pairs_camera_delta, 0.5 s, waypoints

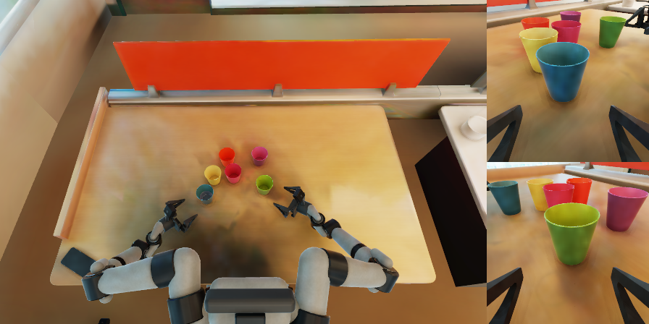R 166 152 1239, -81 -36 45, 55 -73 41, 90. L -235 201 1211, 73 -47 50, 67 65 -37, 89. Camera 1219, -1 -48 -88

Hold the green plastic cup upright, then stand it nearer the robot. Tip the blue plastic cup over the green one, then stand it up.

R: position x=-1 y=-5 z=+2 rotation rx=+1.3 ry=-0.9 rz=+1.6 grip=-1 | L: position x=+2 y=-4 z=+4 rotation rx=+1.4 ry=+0.8 rz=-2.2 grip=+1
